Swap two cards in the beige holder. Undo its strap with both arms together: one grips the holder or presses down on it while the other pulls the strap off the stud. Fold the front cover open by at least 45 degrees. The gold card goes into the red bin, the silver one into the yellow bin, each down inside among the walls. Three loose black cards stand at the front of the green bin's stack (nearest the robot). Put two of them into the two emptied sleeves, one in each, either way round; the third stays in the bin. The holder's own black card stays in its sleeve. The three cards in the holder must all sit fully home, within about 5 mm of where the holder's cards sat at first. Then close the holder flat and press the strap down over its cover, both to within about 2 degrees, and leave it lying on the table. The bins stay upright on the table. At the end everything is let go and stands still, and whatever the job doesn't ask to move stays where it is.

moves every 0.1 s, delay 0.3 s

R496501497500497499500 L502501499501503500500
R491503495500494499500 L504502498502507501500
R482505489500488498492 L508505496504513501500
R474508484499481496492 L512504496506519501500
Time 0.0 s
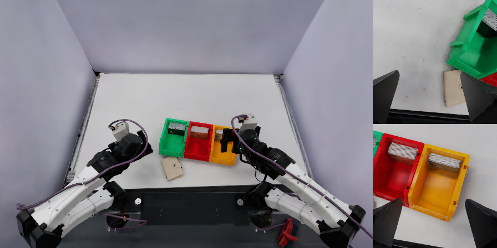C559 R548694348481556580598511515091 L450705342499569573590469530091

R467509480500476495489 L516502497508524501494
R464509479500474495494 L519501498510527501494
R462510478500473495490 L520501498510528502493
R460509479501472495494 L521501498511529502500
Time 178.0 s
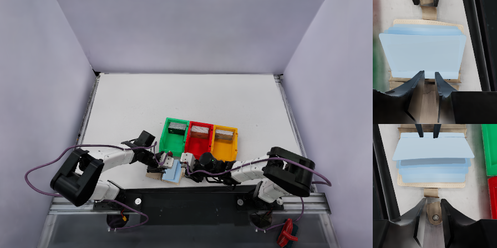C559 R500735323421559518522500597020 L478736325572567485481498402015

L495503504
L495503503
L495503503
L495502502
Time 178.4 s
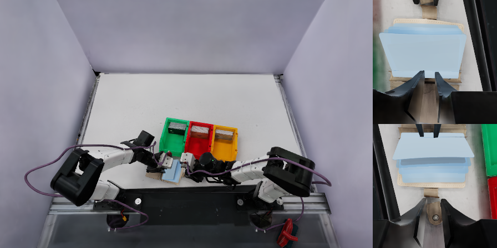C559 R499735323421558518522499597020 L477736325573567485481498402015

L495502502
L496502502
L497502501
L497503501
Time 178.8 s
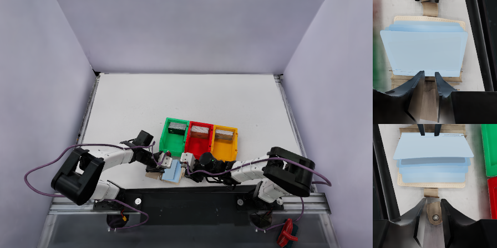C559 R499735323421558518522499597020 L476736326573567485481499402015

L500500500500500500500
hold
hold
hold
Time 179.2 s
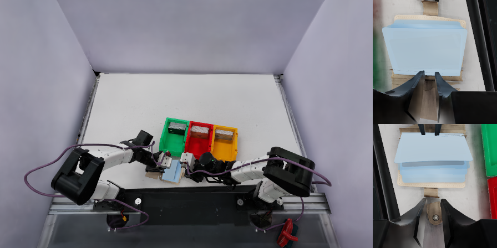C559 R499735323421558518522499597020 L476736326573567485481499402015

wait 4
L500497500
L500494500
L500491500
L500488501
L501485502
L502483505
L504482508503500495515
L506482509503499492515
L508483508502499485540
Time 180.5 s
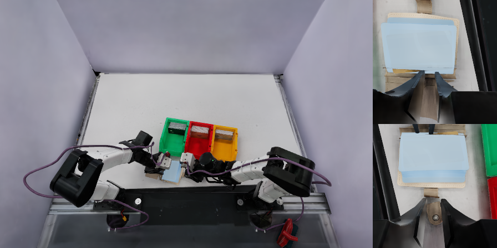C559 R499735323421558518522499597020 L475736324572567483481496402015

L510482506501499479534
L511483503500499476540
L512484502500500475530
L513484503502502480522
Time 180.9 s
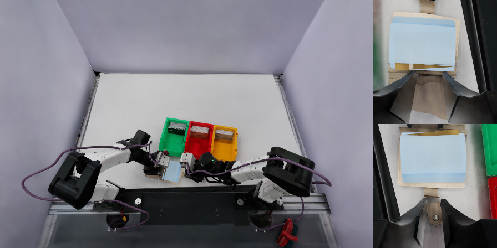C559 R500735323421559518522500597020 L474734325577563485484496401059

L512486504503503485508
L511487505504503490500
L509489504504502492500
L507491504503502494500
